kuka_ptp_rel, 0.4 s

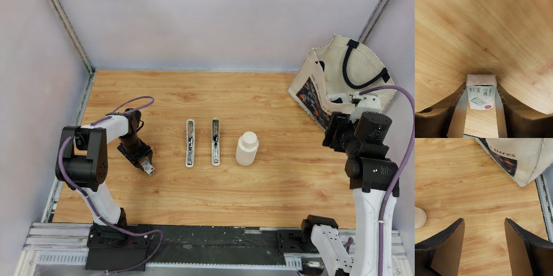R joints -8 46 63 -47 0 1, 245 -342 295, 85 -12 -51, -15 -99 -1, 50. L joints -4 102 57 -45 0 -50, 264 262 15, -2 0 -100, 73 -68 -1, 30. Camera -174 10 970, 50 2 -86, 2 -100 -1

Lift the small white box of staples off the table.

R: PTP_REL {A1 10.40, A2 -4.72, A3 -5.31, A4 5.20, A5 6.75, A6 -1.12}
R: GRIP(49.9)
L: PTP_REL {A1 -0.33, A2 -2.42, A3 2.14, A4 -4.28, A5 -0.04, A6 -0.94}
L: GRIP(27.5)
